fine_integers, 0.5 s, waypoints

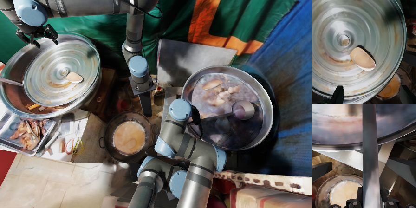R 75 -84 964, 10 -1 -99, -6 -100 0, 24. L -401 466 1158, 1 5 -100, 99 -11 1, 80. Camera -84 -218 1749, 12 34 -93, 94 -33 0
7549,-8394,96434,31326,-962,1638,2386,-40134,46647,115775,-23190,-20724,-662,8022

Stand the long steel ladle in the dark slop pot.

8017,-8414,98683,31311,-959,1597,11,-40130,46645,115771,-23193,-20708,-656,8038
